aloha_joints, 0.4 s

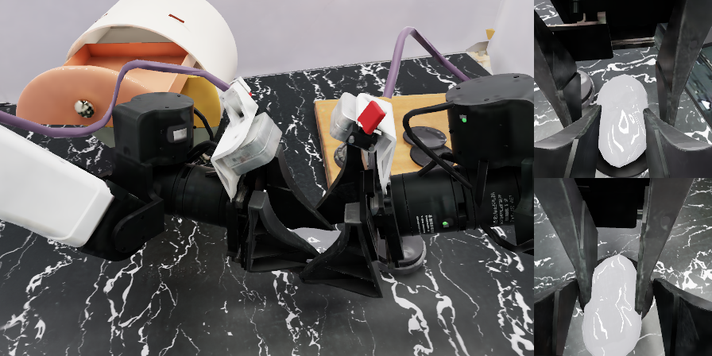R joints 33 68 18 28 -39 -12, 197 -50 108, 25 92 -30, 96 -27 -3, 69. L joints -39 105 42 46 69 16, 195 -54 110, -32 -94 -10, -95 32 0, 36. Camera -49 4 433, 73 -3 -68, -10 -99 -6
[-0.689, 1.841, 0.730, 0.800, 1.202, 0.283, 0.41, 0.582, 1.183, 0.308, 0.488, -0.680, -0.204, 0.77]

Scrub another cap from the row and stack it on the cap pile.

[-0.631, 1.756, 0.660, 0.782, 1.184, 0.285, 0.27, 0.584, 1.184, 0.311, 0.508, -0.673, -0.201, 0.62]
